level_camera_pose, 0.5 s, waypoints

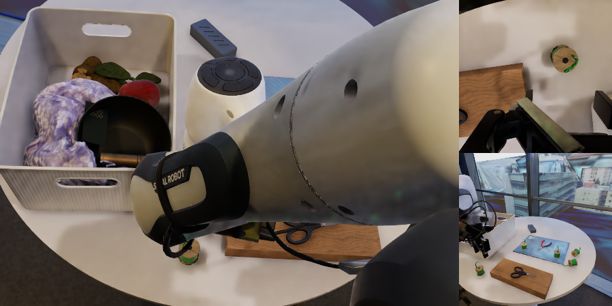R 50 727 359, 0 100 0, -99 0 16, 65. Camera 847, 10 83 55, 99 -13 0
R512682340500600500401500516065

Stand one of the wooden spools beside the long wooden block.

R508689335500600500402500518065
